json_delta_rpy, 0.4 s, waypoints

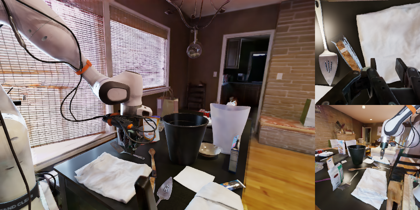R 380 -80 207, -3 6 -100, -17 98 7, 37. Camera 19 -610 556, 69 69 -21, 71 -71 1

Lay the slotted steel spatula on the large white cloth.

{"arm": {"position": {"x": 1.5, "y": -130.3, "z": -127.1}, "rotation": {"roll": -3.3, "pitch": -1.7, "yaw": 3.1}}}
